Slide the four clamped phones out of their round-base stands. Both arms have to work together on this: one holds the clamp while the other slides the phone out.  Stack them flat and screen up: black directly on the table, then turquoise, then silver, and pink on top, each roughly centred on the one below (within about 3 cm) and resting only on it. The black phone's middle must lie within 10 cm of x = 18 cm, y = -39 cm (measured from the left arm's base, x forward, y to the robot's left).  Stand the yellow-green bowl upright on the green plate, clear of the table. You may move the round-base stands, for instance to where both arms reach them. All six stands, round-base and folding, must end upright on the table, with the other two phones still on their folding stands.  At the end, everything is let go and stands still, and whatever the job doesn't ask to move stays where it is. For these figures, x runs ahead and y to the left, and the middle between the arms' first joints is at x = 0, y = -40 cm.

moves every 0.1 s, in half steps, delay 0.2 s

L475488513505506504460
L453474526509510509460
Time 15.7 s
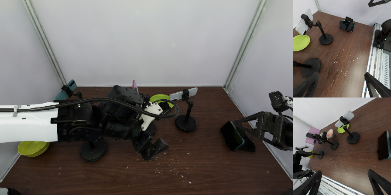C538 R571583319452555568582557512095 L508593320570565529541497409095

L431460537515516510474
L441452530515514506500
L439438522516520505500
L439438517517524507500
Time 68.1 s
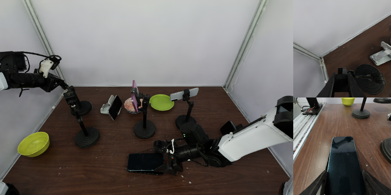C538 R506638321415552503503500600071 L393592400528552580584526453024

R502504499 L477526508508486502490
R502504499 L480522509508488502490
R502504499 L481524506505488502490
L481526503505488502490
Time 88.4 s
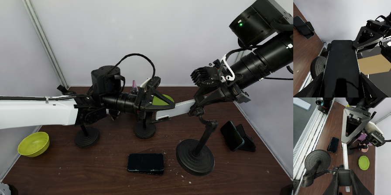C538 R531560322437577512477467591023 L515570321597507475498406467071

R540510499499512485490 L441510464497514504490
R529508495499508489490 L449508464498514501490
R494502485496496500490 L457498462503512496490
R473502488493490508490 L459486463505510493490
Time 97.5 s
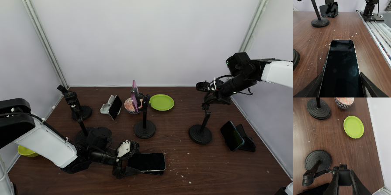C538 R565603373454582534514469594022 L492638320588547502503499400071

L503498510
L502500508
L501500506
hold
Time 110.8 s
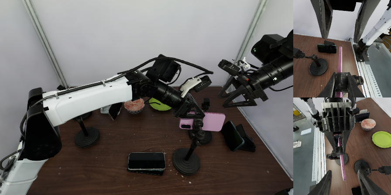C538 R556571335427568501519519596053 L545583333586548482494476403022

R488478474499498510500 L498498496
R491480475498498508500 L497496499
R494486481498498505500 L497496499
R497494490 L497496499
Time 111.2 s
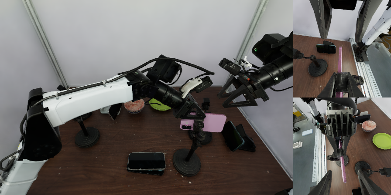C538 R555570334425566501517519597053 L545583332586548482493475403022

L497496499
R501504502 L497496499
R500504504 L497496499
R500504504 L497496499
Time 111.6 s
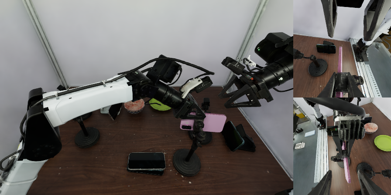C538 R554568332424564500516519597053 L545583332586548482493475403022

R500504504 L497496499
R500504504 L497496499
R500504504 L497498499
R500504504 L497498499
R502502504 L497496499
R501502502
L498496501
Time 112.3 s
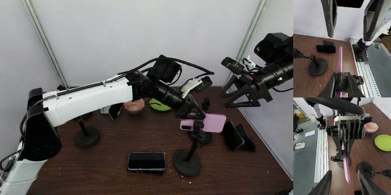C538 R554568332424564499516520597053 L545583332586548481493475404022

hold
L500496500
L501496502
L501496502502500499532
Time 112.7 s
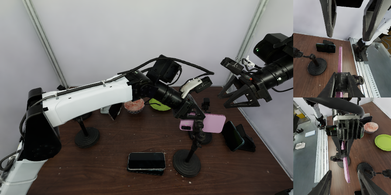C538 R554568332424565499516521597053 L545583332585549481494474404022

L501496502502500499532
L501496502502502499530
L502492512507500496500
L502490520509498495500
L503492519509498495500
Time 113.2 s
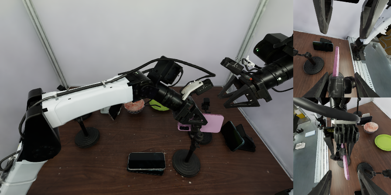C538 R554568332424565499516521597053 L545584329584550478493470405053

L504496516509498495500
R490510499501498502500 L478486519507500496500
R479520495501494502500 L452474524507498496500
R477524496504494503500 L443470524505498497500
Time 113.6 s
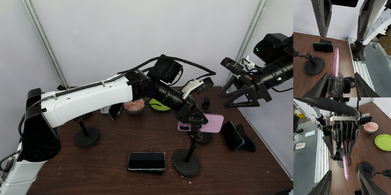C538 R554568332424565499516521597053 L545583329585549479493471404053

R469532497506492503500 L426466527495496496500
R462536498510490506500 L423470526485496497500
R461534499511490508500 L429492520479498500500
R450538504511494508500 L442504515470498500535
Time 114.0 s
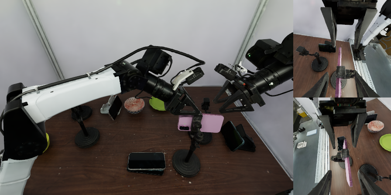C538 R551573330424565494512523597053 L536575333587547482494474404053

R439542508511498508500 L455512506464498501535
R427546508510500506500 L462516498460496501522
R446530513510504506500 L475514495469498501500
R468514517509506504500 L471506493463496499500
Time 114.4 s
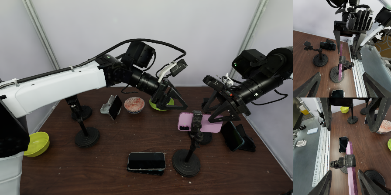C538 R543581328424564490506523597053 L527572337588544480496465406087

R488508516505506502500 L468500492456496499500
R496502514505504502500 L464502488447494499500
R499502510505502502500 L464502488443494499500
R498502508505502502460 L467502486441494500500
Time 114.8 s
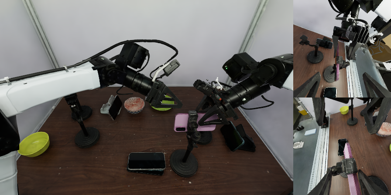C538 R538584329423563492507521597054 L523572335589539475498451413087

R499502507505502502460 L472502481439496501500
R499500503504500500461 L472504479439496501500
R501500497503500501478 L473506476437494502500
R502500499503498501478 L477508474437494502500
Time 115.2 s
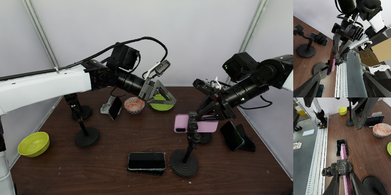C538 R538584330422563494509520598023 L518570333590532470500431428087

R500500500503498501478 L479506475439494501500
R500470496504496500490 L485506476442494502500
R498440492507494501490 L489508476445494503500
R497430490509494500490 L494510481455496502500
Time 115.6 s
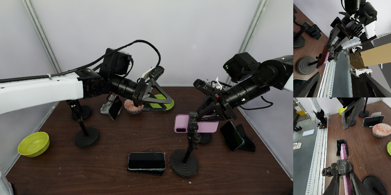C538 R538584330422563495509519598023 L514570328591523466502414449087

R493416470518486504490 L500512479458496502500
R486414449521478509490 L506514478458498502500
R482416433523474513490 L508518477461498503500
R486420441519478515490 L509518479468500504500
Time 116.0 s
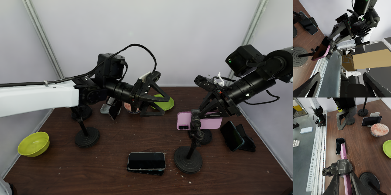C538 R539580329426567496508514599023 L513569326592516465504406467087

R492416447521482518490 L513518477472500504500
R490418457521484518490 L515518481476500502500
R489422463523484517490 L515524481477498503500
R487424464521484518490 L516528482478498505500
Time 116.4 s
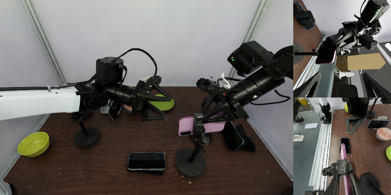C538 R538576321428569493499510600023 L514569323592511464503402480087

R487426468519486519490 L514528488481496506500
R490430473519486519490 L512530493482496505500
R489430476519488519490 L511532496485494506500
R489430476519488519490 L511536496485494506500
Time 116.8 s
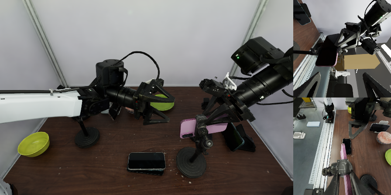C538 R537573317428569492494505600023 L516568320592507462502401486087

R489430476519488519490 L514536497485494506500
R489432479518488520490 L512536498485496506500
R490436485516490521490 L510536501488496507500
R490440490515492519490 L509538504489494508500
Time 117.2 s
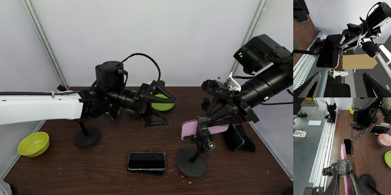C538 R537571314429570492491502600023 L516568319592505461501401490087

R489442492513492520490 L509542504491494509500
R489442492513492520490 L509544504491496509500
R489440492513492520490 L508544502491496509500
R487444493513494520490 L508540502491496509500
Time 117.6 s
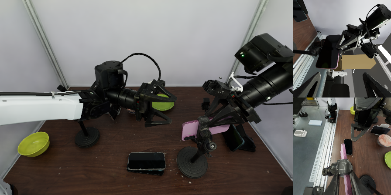C538 R537570313429570492490502600023 L516567319592504461501400491087

R489458492510494518490 L507530505494496506500
R489476492503494514490 L506520506
R489488497500496509490 L505514504
R489496506 L504510503
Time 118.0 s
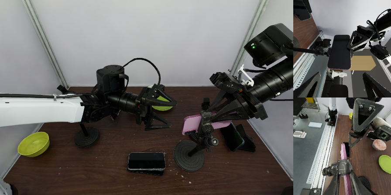C538 R537564312425566495489495599023 L517571318593506463504400494087

R491500509
R494502510
R495504507
R497504506
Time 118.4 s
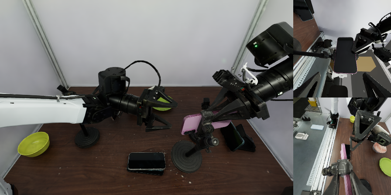C538 R536563312423563494488495599023 L517573319593506463505400495087

R497506504
R499506503
R500506500
R500504500
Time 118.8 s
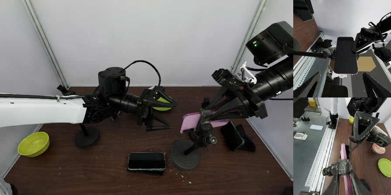C538 R536563312423563494488494599023 L517572319593506464505400495087

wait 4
L500494484499498498500
L503490469498494496500
L519488460498490496500
L531476460499488494500
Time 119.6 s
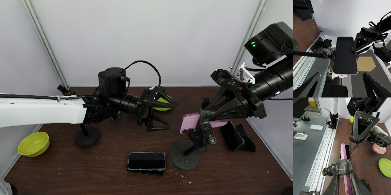C538 R536563312423563494487494599023 L518573318593506463505400496087

L542458473503488489500
L548458483502488487500
R502502504 L536460487505494488500
R503502505 L527462487505500488500
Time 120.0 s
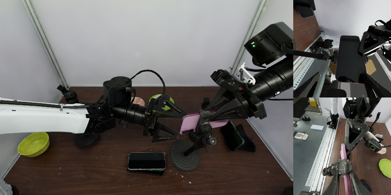C538 R535563312423563493487494599023 L523576313595507469507400498087

R503502505 L515464485504504491500
R501502506 L508464485504506491500
R500502504 L508464485504506491500
R500502504 L508464485506506490500
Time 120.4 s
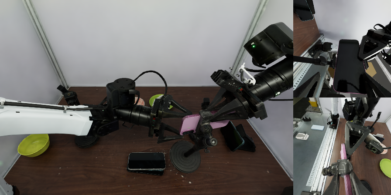C538 R535563312423563493487495599023 L526576313596506472506400499087

R500502504 L506468485507506492500
R500502504 L503476485505506493500
R502502504 L500486487504506495500
R503502501 L495498507
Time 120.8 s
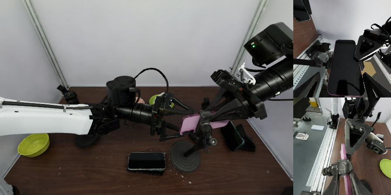C538 R535563312423563493487495599023 L527572312596504471503400498087

R504504498 L494502519501496502460
R505504497 L495504521501494502460
R503504496 L496504518501494502460
R504504495 L496502518500494500460
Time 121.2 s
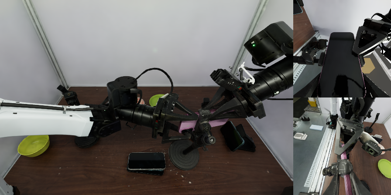C538 R535563313422563494487493599023 L528571308594503467502400497072

R504504495 L496502518500494500460
R504504495 L497502515500494500460
R504504495 L497502515501504502490
R504504495 L497502515501512502490
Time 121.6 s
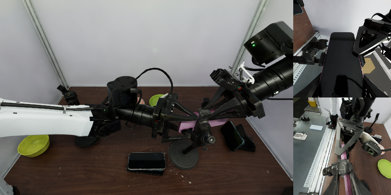C538 R535563313422563494487493599023 L528571308594503467502400497071

R506504494 L479484503499512507490
R506504490 L462466484500508513490
R506506485494496497490 L438460470499504514490
R506506485494496497490 L416454463497502515490
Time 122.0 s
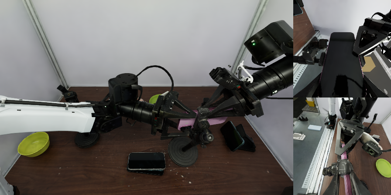C538 R535562314422562496489492599022 L527571310593504464502400495071

R511510487494500494490 L397460458499504510490
R522514490496504489490 L382466455497508504490
R536520492497510481490 L370472454498512501490
R546524498497514479490 L362474455496514500490
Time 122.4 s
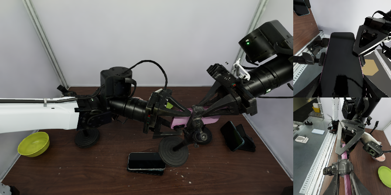C538 R530560313418556490482492598022 L521568308594511468510401495071

R549528498497516474490 L500500500500500500490
R538518495499512482490 L500500500
R531508494500508487490 L538496502
R521508493500504488490 L526494497
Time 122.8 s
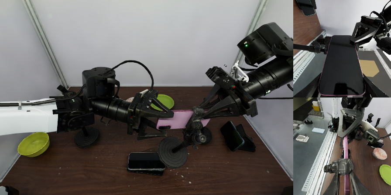C538 R532562313420559491484494599022 L513568308594512470512401496071

R505502493 L511488494
R499498494 L506484494
R500498496 L506484494
L504486495
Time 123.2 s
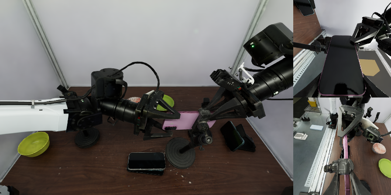C538 R535563313423563494487494599022 L516570309594512468511401495071

L504488498
L502488499
R498502501 L502488499
R498504501 L502490499
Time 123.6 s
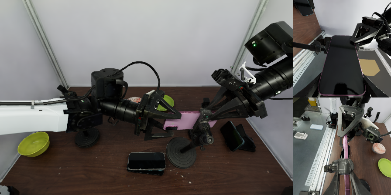C538 R536563313423563494487494599022 L517569308594512469511401494071

R496504502 L485476485498506496490
R496504502 L470464473496512493490
R496504502 L448462467496514493490
R496504502 L427460462496514493490
R497504504 L405460459498512492490
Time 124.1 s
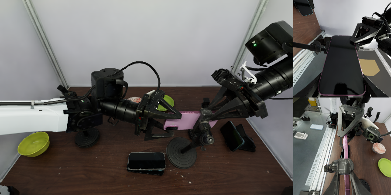C538 R536562312423564494487494599022 L517569308594512468511401495071

R503504505 L391460459500512491490
R514506508503506496490 L389464460501514490490
R524514510501510490490 L397472461502516492490
R529520512500514487490 L410478456503520494490
